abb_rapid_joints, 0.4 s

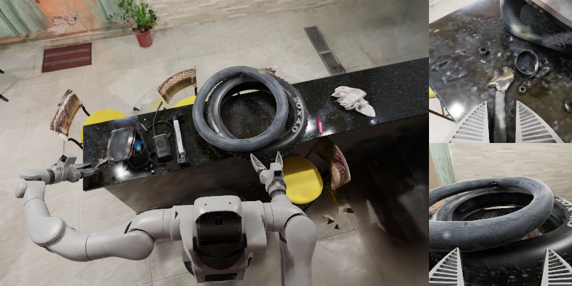R joints -144 4 8 -166 4 -25 8, 349 -251 147, 92 2 -39, 2 -100 0, 119. L joints 121 82 -35 -60 -42 7 -65, 381 629 31, 46 -31 -83, -55 -83 1, 39. Camera -130 14 1231, 46 -2 -89, -6 -100 -1
T_ROB_R: MoveAbsJ [-143.9,4.1,7.8,-166.1,3.7,-25.0,7.6], vmax, fine, tool0;
T_ROB_R: g_MoveTo 118.6;
T_ROB_L: MoveAbsJ [120.9,81.5,-35.2,-59.9,-41.8,6.8,-65.2], vmax, fine, tool0;
T_ROB_L: g_MoveTo 39.5;

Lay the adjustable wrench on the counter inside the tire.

T_ROB_R: g_MoveTo 118.5;
T_ROB_L: MoveAbsJ [114.3,79.7,-31.6,-60.4,-38.8,8.1,-65.5], vmax, fine, tool0;
T_ROB_L: g_MoveTo 39.4;
